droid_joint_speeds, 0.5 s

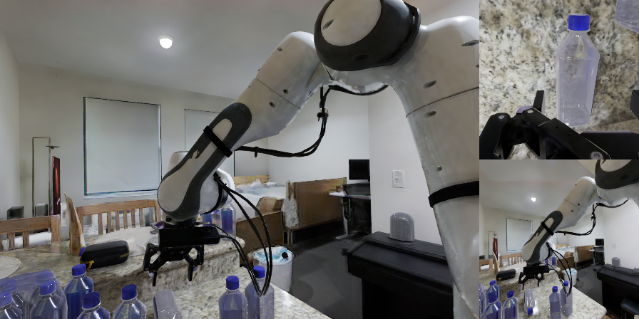R joints 2 13 8 -125 -3 149 32, 593 110 133, 17 4 -98, 32 94 10, 87. Camera 30 413 444, 71 -70 1, -70 -71 -2

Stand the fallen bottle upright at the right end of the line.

[0.02, 0.31, -0.03, 0.08, -0.10, 0.22, 0.08, 0.01]
